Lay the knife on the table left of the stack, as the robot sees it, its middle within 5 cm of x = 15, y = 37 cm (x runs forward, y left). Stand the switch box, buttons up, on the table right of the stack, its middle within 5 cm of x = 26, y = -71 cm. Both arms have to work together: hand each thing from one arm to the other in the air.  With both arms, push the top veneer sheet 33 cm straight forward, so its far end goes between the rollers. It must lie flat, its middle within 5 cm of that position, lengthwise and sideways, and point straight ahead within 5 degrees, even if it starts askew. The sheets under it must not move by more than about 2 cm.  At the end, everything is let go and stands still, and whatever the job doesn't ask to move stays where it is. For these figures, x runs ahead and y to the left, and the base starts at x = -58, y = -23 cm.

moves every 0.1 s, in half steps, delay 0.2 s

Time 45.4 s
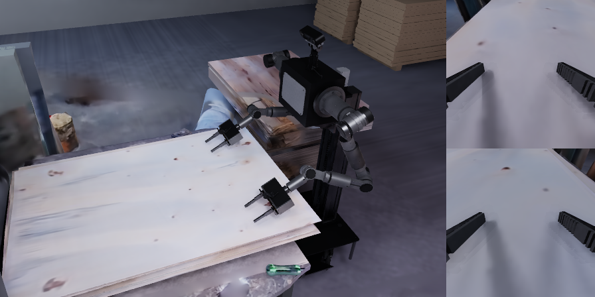C534 R481800698417547470466500594092e609775753 L530800566417547470465499594092e663784597 E500526

hold
R502504501 L500502500
L500504500
R496502499 L496502499
R491502497 L491502497
R484502492 L481500493
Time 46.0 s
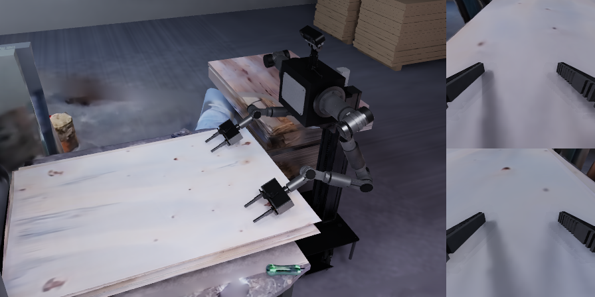C534 R481800698417547470466500594092e608776752 L530801566417546470465499594092e662784597 E500526

R478502490 L476500491
R474502491 L474502491
R474502491499502502500 L474502491
R479502493 L479500493
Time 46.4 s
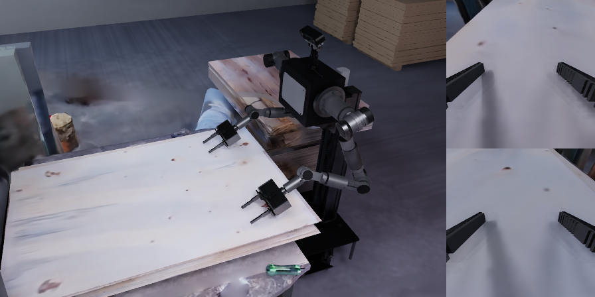C534 R478800696417547469465500594092e605776751 L527801564417546469465500594092e659784596 E500526

R479502493 L479500493
R476502491 L476502491
R474500491 L472502490
R474502491 L474500491
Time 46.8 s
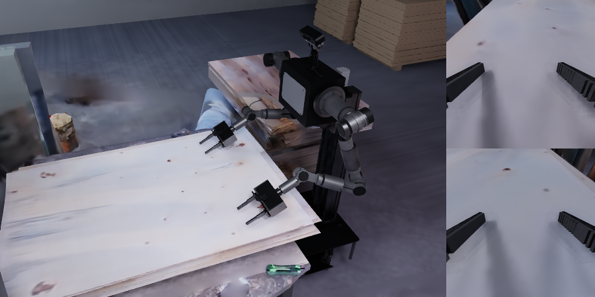C534 R472800694416546470466500594092e601777748 L521801562417546469465500594092e654785593 E500526

R479502493 L479500493
R479502493 L479502493
R475504493 L476502491
R474502491 L474502491
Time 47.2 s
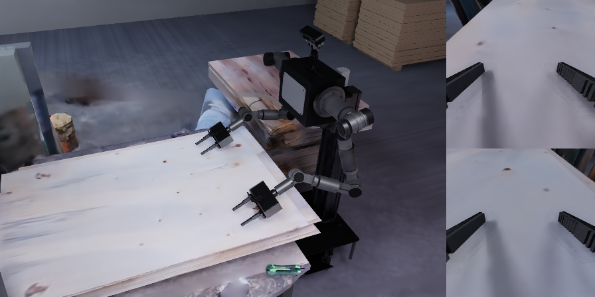C534 R467800692416546469466500594092e595778746 L516801561417546469465500594092e648786591 E500526

R474502491 L474504491
R479506493 L479506493
R479506493 L479504493
R477504494 L476504491
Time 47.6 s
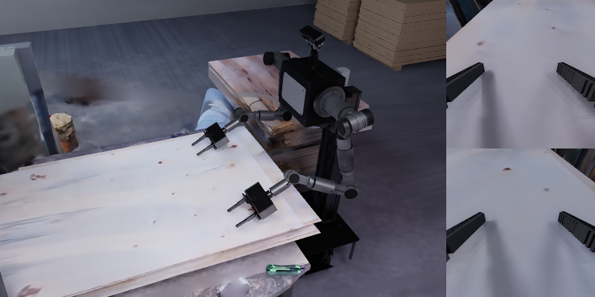C534 R462800690416545469466500594092e590778745 L510801559417546469465500594092e643786589 E500526

R475504493 L474504491
R476504491 L474502491
R479504493 L479504493
R479502493 L479504493
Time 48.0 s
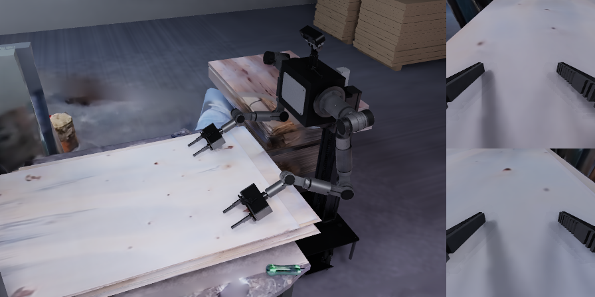C534 R457800688416545469465500594092e585778743 L505801557417546469465500594092e638786587 E500526

R477504492 L477504492
R473502492 L474498491
R473504492 L474502489
R479504493 L480502491
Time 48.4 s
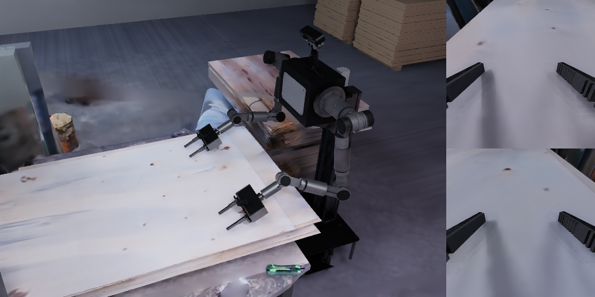C534 R452800686416545469465500594092e580778742 L500801555417546469465500594092e633785585 E500526

R481502493 L479502493
R477502492 L477502492
R474504491 L474502491
R473502492 L474502491
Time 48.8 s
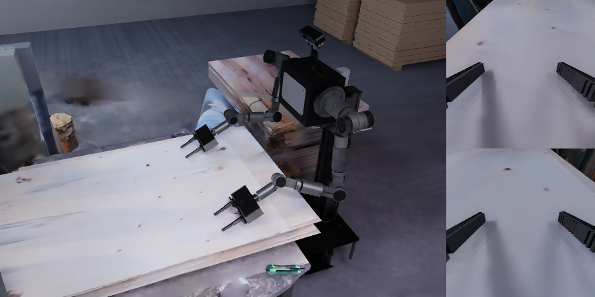C534 R447800684416545469465500594092e575777740 L496801553417546469465500594092e629784584 E500526

R479502494 L479502493
R479508494e474494495 L480516491e480492484
R476508491 L467514484e468488482
R474502491 L456502480e459488485
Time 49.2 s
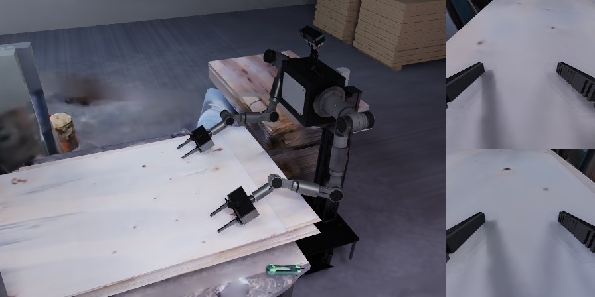C534 R442800682416545469465500594092e570776739 L491801552417546469465500594092e624783582 E500526

R476504491 L463500485
R479500493 L478500490
R479502494 L479500493
R475502493 L476502491
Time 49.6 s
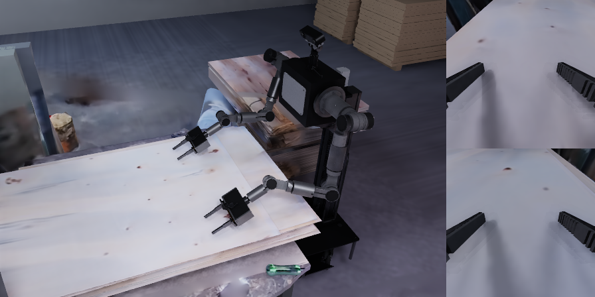C534 R438800680416545469465500594092e565775738 L486801549417546469465500594092e620782580 E500526

R474502491 L474502491
R476504491 L474502489
R479502494 L479500493
R479500494 L479500493
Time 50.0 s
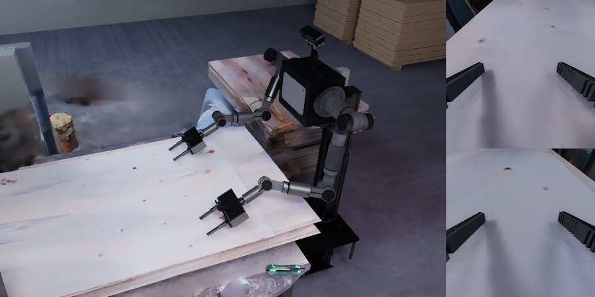C534 R432800678416545469465500594092e559773737 L480801547417546469465500594092e614780579 E500526

R477502494 L476502491
R474502491 L474502489
R474502491 L474500489
R479502493 L479500493
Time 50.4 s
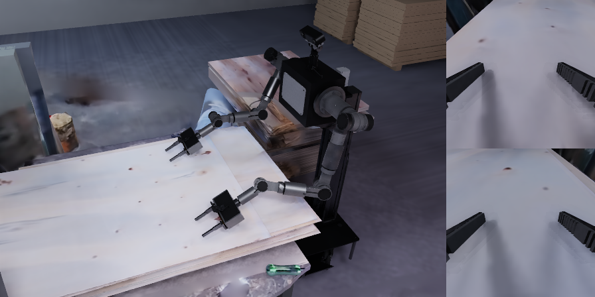C534 R427800676416545469465500594092e554771736 L475801545417546469465500594092e610778578 E500526

R479502493 L479502493
R477502494 L476502491
R476500491 L474502491
R474500491 L474500491
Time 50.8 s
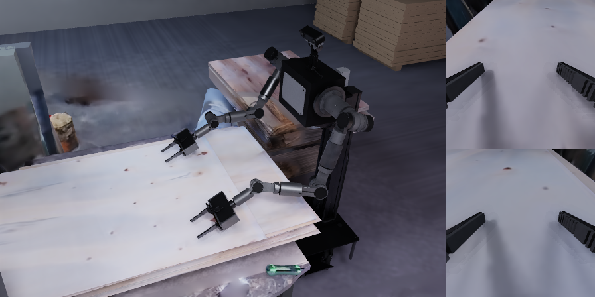C534 R422800674416545469465500594092e548768735 L470801543417546469465500594092e605775577 E500526

R479502494 L479500493
R479500494 L480500491
R476502491 L476500489
R474500491 L474500491
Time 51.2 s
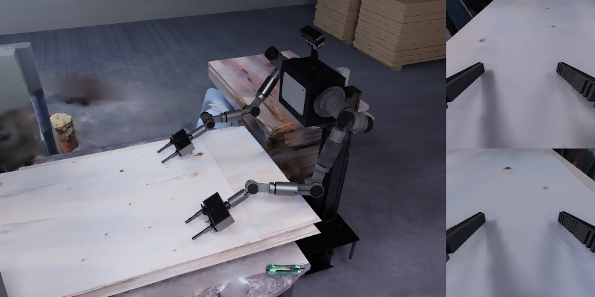C534 R417800673417546469465500594092e542765734 L465801541417546469465500594092e600772577 E500526

R473502492 L474502491
R479500494 L479500493
R479500493 L479502493
R476502491 L476502489
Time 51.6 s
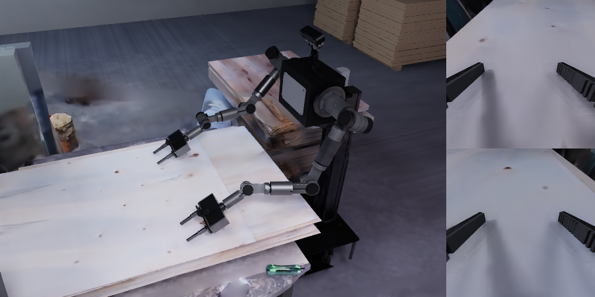C534 R412800671417546469465500594092e536760734 L460801539417546469465500594092e595769576 E500526

R474500491 L474500489
R473500492 L474500491
R480502495 L479500493
R490484499 L491484497
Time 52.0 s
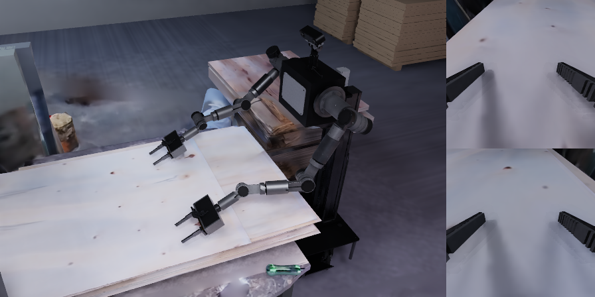C534 R407800669417546469465500594092e529755734 L455801537417546469465500594092e590765576 E500526

R497472501 L498470499
R500448500 L500446500
R501430498 L501428498
R501424498 L498422499
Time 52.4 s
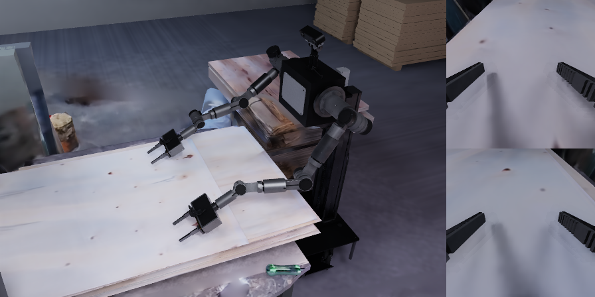C534 R405797669417547470466500594092e527752734 L453798537418548469464499593092e587763576 E500526

R503424499 L500424500
R501456498 L501454498e499488480
R501490498 L501490498e502496488
L501506498
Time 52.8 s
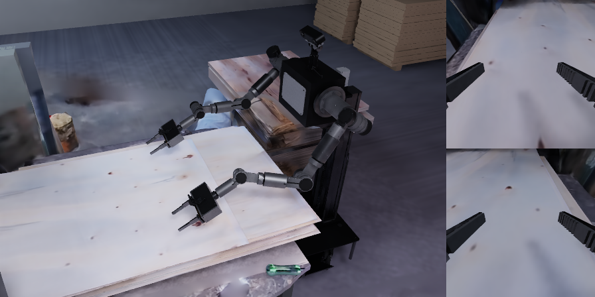C534 R405784669417547470466500594092e530752731 L453784537417548469465499593092e587761572 E500526

hold
hold
hold
hold
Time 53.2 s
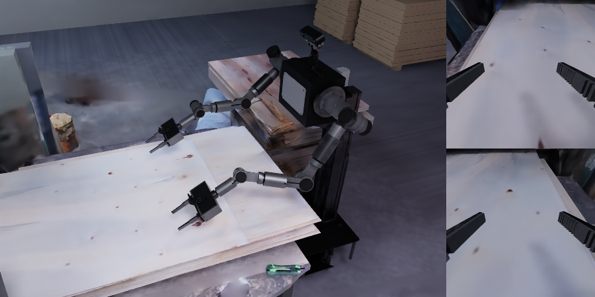C534 R405782669417546469466500594092e530751731 L453782537417547469465499594092e587760571 E500526

hold
hold
hold
hold
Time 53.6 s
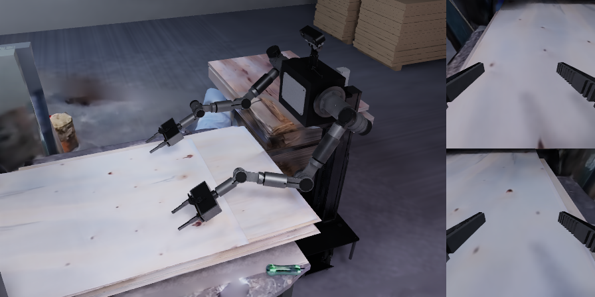C534 R405782669417546469466500594092e530751731 L453782537417547469465499594092e587760571 E500526

hold
hold
hold
hold
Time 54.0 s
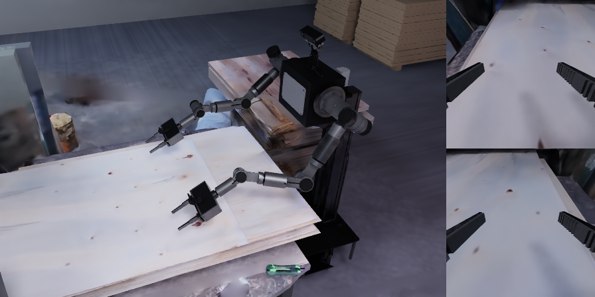C534 R405782669417546469466500594092e530751731 L453782537417547469465499594092e587760571 E500526

hold
hold
hold
hold
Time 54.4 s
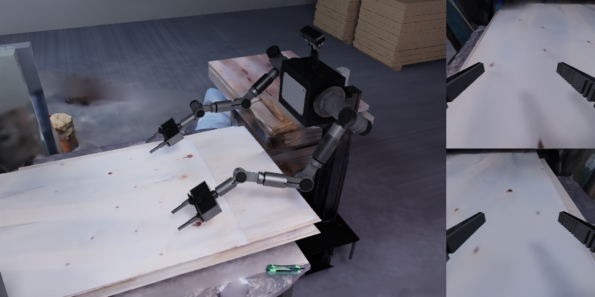C534 R405782669417546469466500594092e530751731 L453782537417547469465499594092e587760571 E500526

done
